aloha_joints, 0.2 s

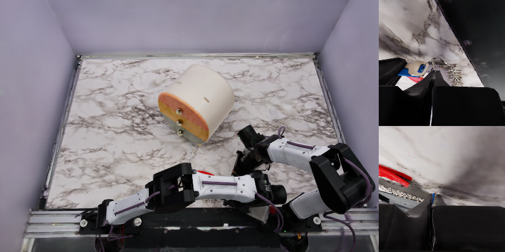R joints 30 84 35 -31 -24 56, 136 -111 18, -9 43 -90, -42 -83 -36, 4. L joints -85 136 111 -73 -11 30, 88 -84 25, 19 16 -97, -89 45 -10, 3. Camera -164 38 965, 49 0 -87, -1 -100 0
[-1.485, 2.381, 1.946, -1.279, -0.192, 0.526, 0.03, 0.523, 1.475, 0.604, -0.535, -0.418, 0.981, 0.04]

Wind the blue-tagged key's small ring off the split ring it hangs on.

[-1.484, 2.370, 1.934, -1.269, -0.191, 0.525, 0.00, 0.499, 1.489, 0.604, -0.536, -0.443, 0.958, 0.00]
